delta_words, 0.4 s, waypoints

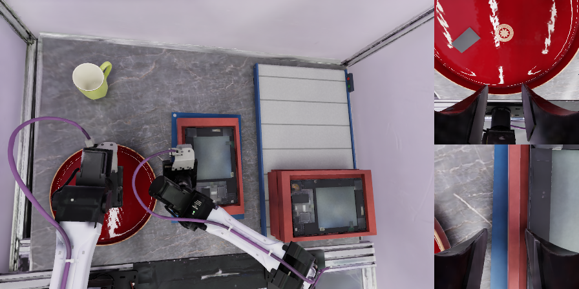R 79 864 37, -2 71 70, 100 -3 7, 45. L -117 768 -42, -2 99 13, 100 1 2, 40. Camera 900, 23 96 13, 97 -23 0

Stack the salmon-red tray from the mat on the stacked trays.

R right 5 down 2 tipright 1 open 1 L right 0 tipaway 0 open 1
